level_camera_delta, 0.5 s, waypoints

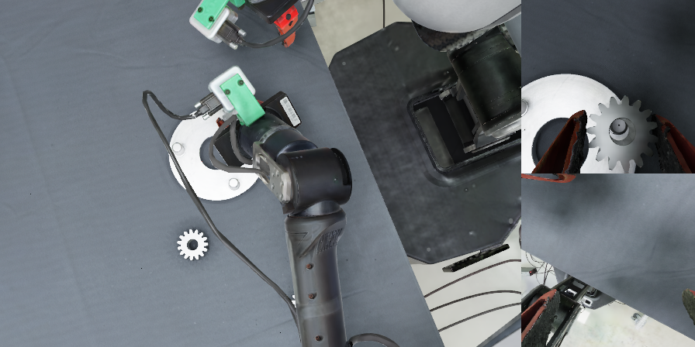R 6 720 330, 14 97 -20, -68 24 69, 83. L -30 771 212, -37 77 51, 81 0 58, 42. Camera 823, 0 99 17, 100 0 0

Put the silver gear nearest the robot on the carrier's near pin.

L498505502500500501483
